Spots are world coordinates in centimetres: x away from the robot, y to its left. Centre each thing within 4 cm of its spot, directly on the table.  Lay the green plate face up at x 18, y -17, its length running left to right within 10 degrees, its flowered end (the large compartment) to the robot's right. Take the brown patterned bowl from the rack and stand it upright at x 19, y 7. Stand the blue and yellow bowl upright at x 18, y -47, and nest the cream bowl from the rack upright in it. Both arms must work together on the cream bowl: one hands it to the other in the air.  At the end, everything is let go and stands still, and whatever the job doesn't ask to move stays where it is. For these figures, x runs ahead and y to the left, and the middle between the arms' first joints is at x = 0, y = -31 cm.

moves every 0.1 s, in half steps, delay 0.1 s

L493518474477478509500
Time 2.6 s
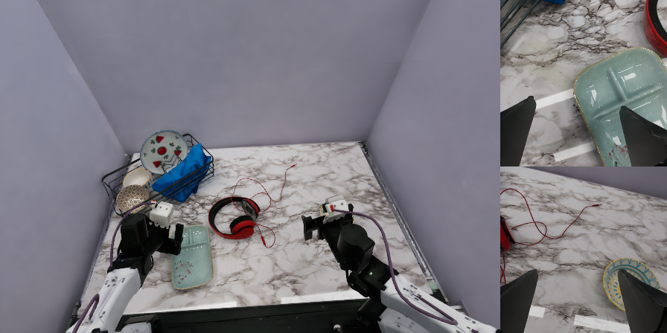C549 R552669355476511597596488525089 L431696350514556581597508478089

L485534449453458517500
L508524438437450520491
L521496445435450524491
L539474454433448524483
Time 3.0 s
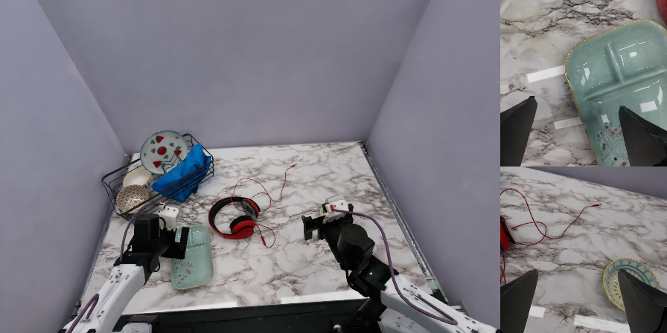C549 R552669355476511597596488525089 L436699344501575566599511487081

L545470450430446526489
L555474453430442526481
L561474455432440528488
L574486468440442527480
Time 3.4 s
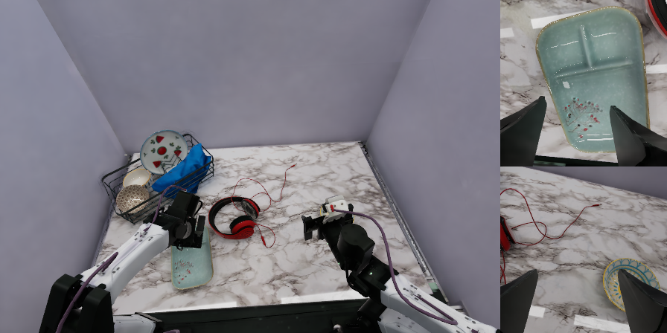C549 R552669355476511597596488525089 L450695342483591537598518500059

L581492481448446525488
L567506488463454520492
L553512491471464514500
L521502485481474511500
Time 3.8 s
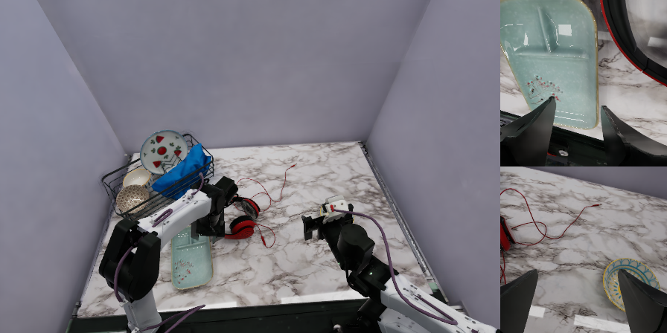C549 R552669355476511597596488525089 L465699345470595512595528516047

L505492482488484507500
L497484482494490506500
L497482486496496504500
L499484490
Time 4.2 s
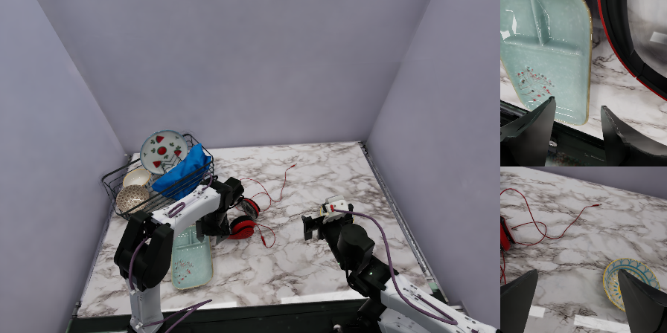C549 R552669355476511597596488525089 L465699344468594508593530520047

L498484492
L498486492
L498488496
L498494496
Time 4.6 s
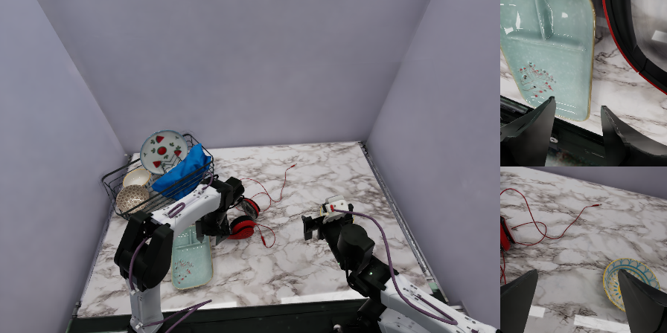C549 R552669355476511597596488525089 L465698343467594506593532519047

L500496500
hold
hold
hold
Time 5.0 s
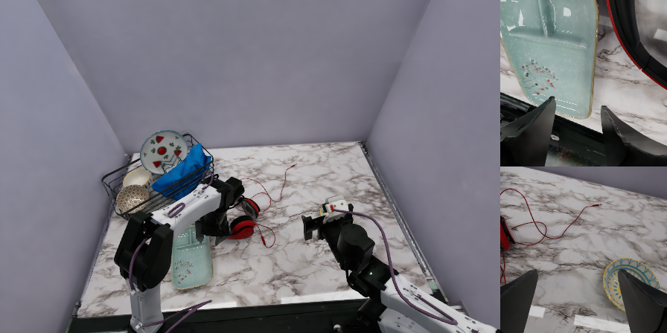C549 R552669355476511597596488525089 L465697342467594506593532519047

L503526512510500501500
L505554520518502503500
L499574514518502507500
L490582501513504511500
L482572503510502509493
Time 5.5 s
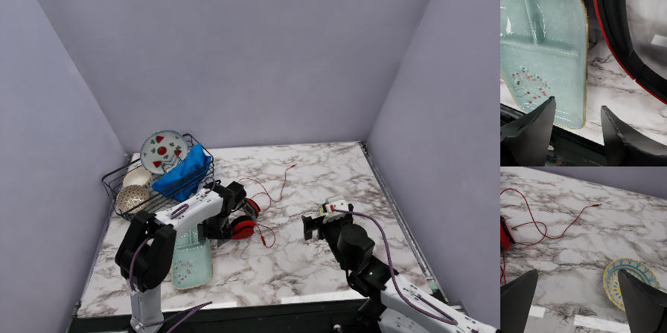C549 R552669355476511597596488525089 L465704342466593510593532519047

L474566505506502506493
L468558500502500506487
L462556494497502510492
L464544494497502510495
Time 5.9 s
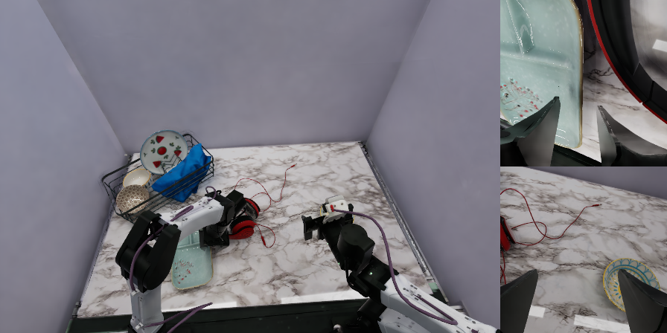C549 R552669355476511597596488525089 L464711341465593511593532520033

L470532498498502508500
L490520503498502504500
L504510506500500500500
L502510504498500500468
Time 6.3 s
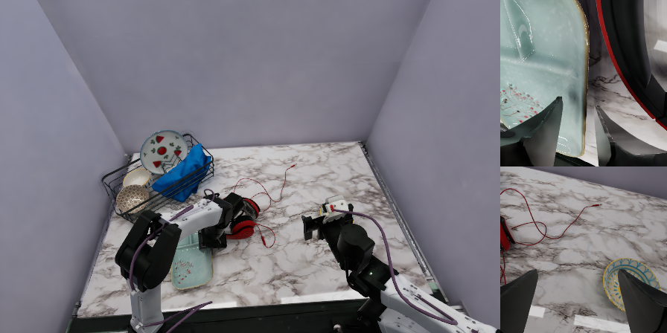C549 R552669355476511597596488525089 L463712341465593511592533520033

L502510504498500500468
L498510504498500500480
L498514502498500500491
L498514502498500500491
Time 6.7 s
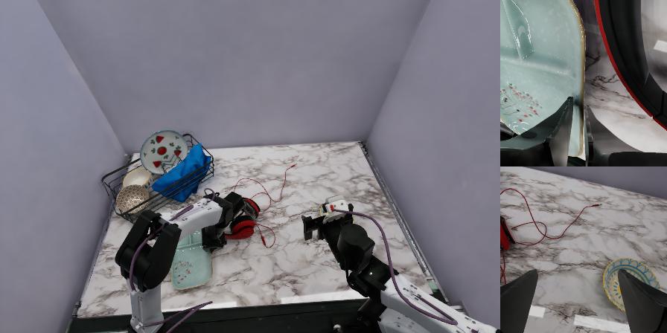C549 R552669355476511597596488525089 L463712341464593511592533520011

L498514502498500500491
L500514502
L500514502
L498512500
L500510500
L502508500
L502508500
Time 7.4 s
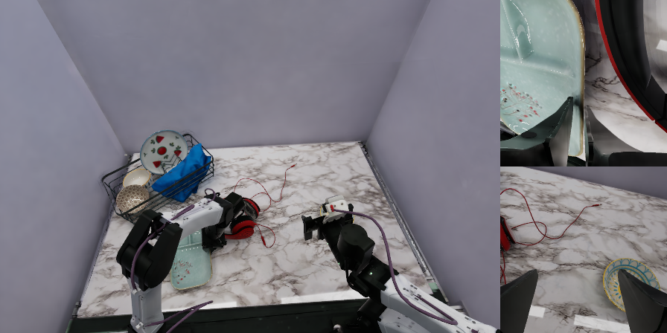C549 R552669355476511597596488525089 L463712341464592511592534519011

L502508500
L502508500
L502508500
L502508500
L500508500
L500508500
L500508500
L500508500
L494470492496500502491
L491432483492500504491
L491400481492496504491
L493374482496494502491
L501374482502476494494
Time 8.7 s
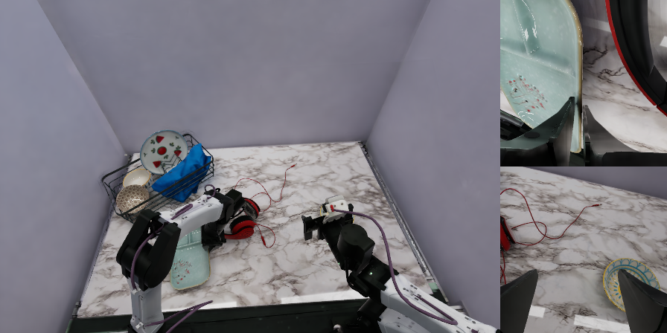C549 R552669355476511597596488525089 L463704341463592507591536519005

L505374482507460490500
L505390476507438488500
L496400464505424490500
L487422451498414494500
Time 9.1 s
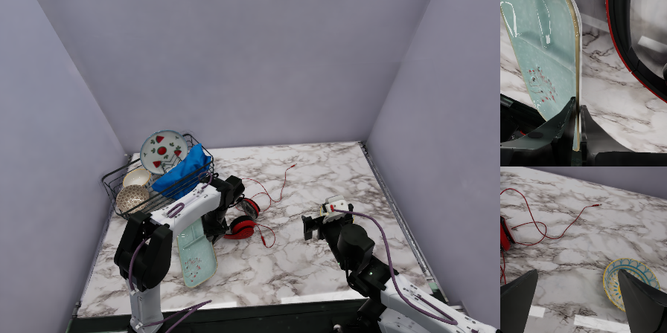C549 R552669355476511597596488525089 L468695344470595504588526540004

L483434445494406494497
L483446443492404498497
L483456443490402497497
L485468445486402501497
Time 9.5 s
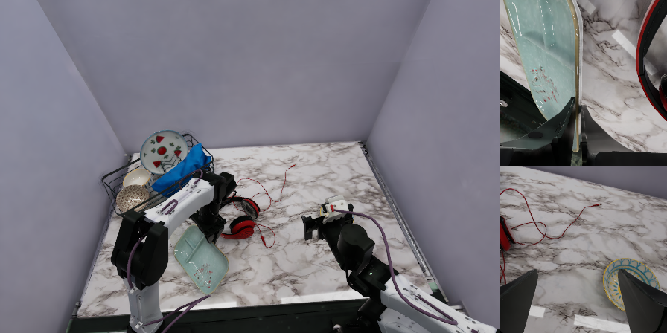C549 R552669355476511597596488525089 L467694341477597488559524577004

L485480441480402503497
L487492443476406507497
L491500447471410508497
L497504456473418508497
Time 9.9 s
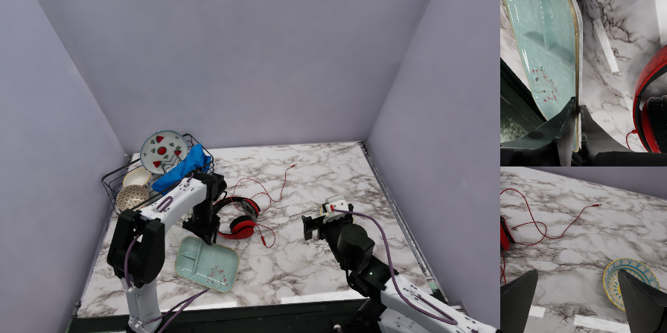C549 R552669355476511597596488525089 L467697340485596477525527593004

L498512462473426510497
L494514462475444513497
L492512463479460513497
L492502461481476509497
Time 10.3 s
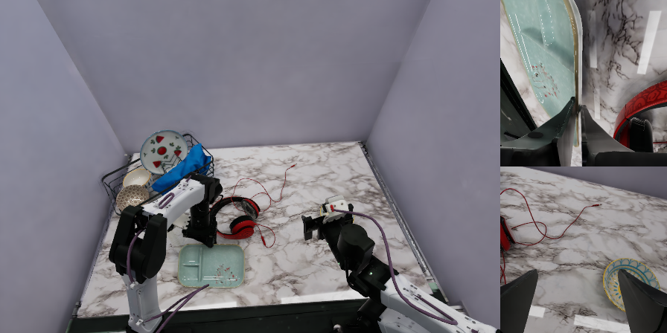C549 R552669355476511597596488525089 L467701339489594468498532595004

L492498463484484507497
L492494467486490507497
L490492469488492507497
L490490469488494507497
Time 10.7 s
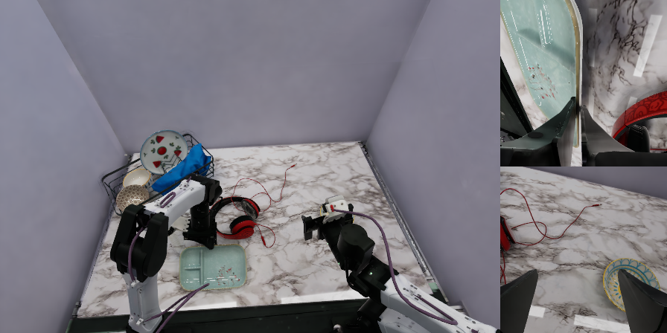C549 R552669355476511597596488525089 L467702339490593465493534594004

L490490469488494505497
L490490469490496505497
L492490471490498505497
L491488477492500504497
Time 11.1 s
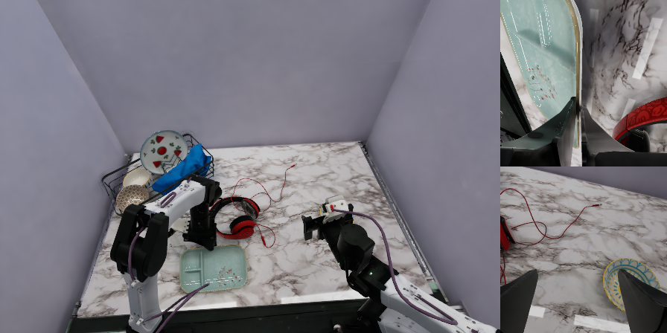C549 R552669355476511597596488525089 L467702337490592462489537592004

L493486486
L495486490
L497488490
L498488494
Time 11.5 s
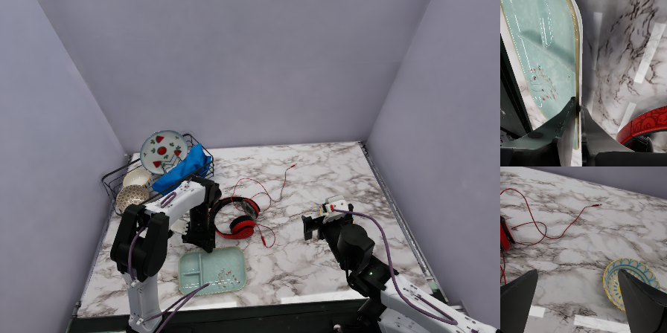C549 R552669355476511597596488525089 L466702336489591460488538592004

L500490496
L500490498
L502492500
L502492502
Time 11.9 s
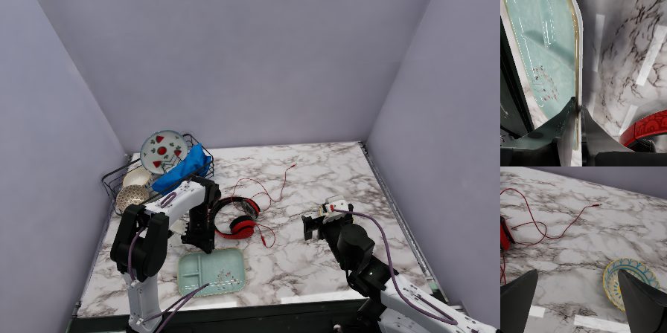C549 R552669355476511597596488525089 L466701335488591459488539591004

L502494502
hold
hold
hold
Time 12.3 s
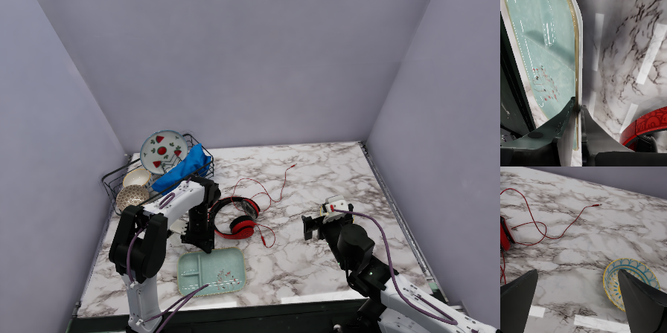C549 R552669355476511597596488525089 L466701335489591460489539592004

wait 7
L503512510490504497497
L505524514478506495497
L507544524472506494497
L505568524470502496497
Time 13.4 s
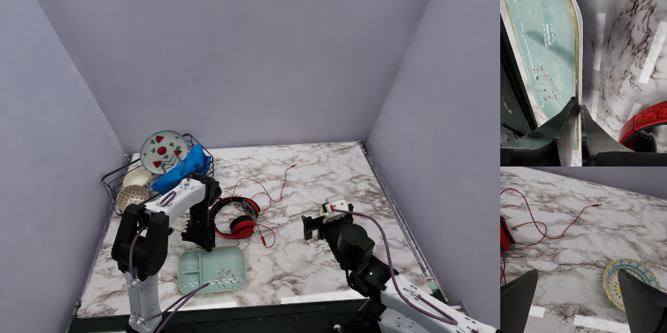C549 R552669355476511597596488525089 L467702338489590457493542590004

L498570500472500498497
L495568486480502501497
L495556486488502503497
L495552490492500504497
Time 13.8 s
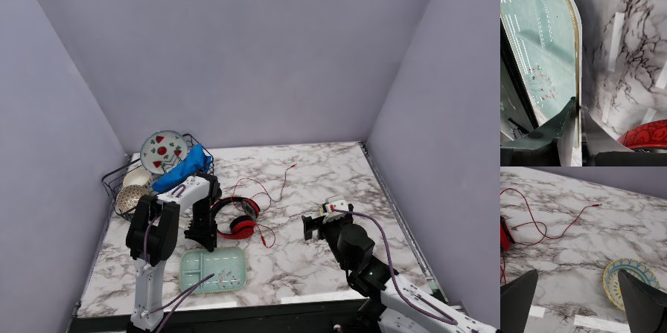C549 R552669355476511597596488525089 L467706337490585447493552585004

L494548496496498506497
L494544498496496506497
L492538494494498508525
L489530489490500507525
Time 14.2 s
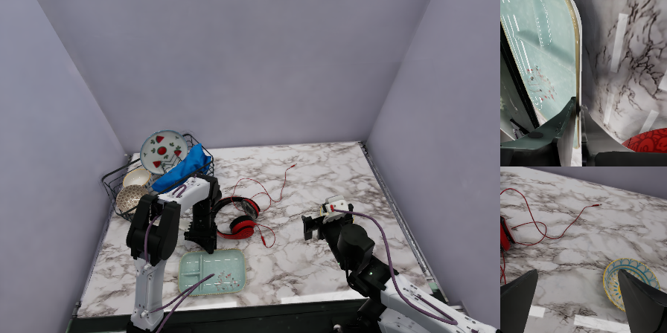C549 R552669355476511597596488525089 L466707336490584446493553584007

L488510501494502508522
L485486515498504508500
L471468544514510509500
L456456566529518512500
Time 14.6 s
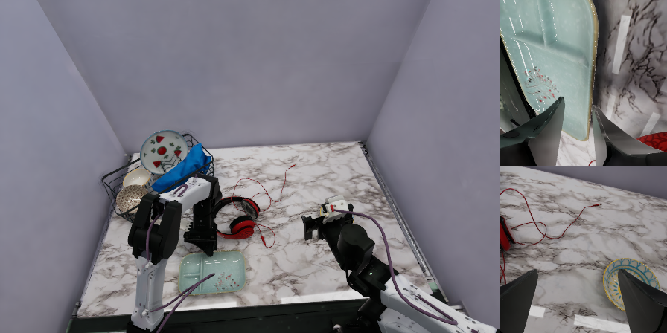C549 R552669355476511597596488525089 L467705339490584447494552585029

L419448557541526518500
L389438546551534523500
R502524494478490505500 L365410552563540528500
R507546490456478507500 L350396566572542534500
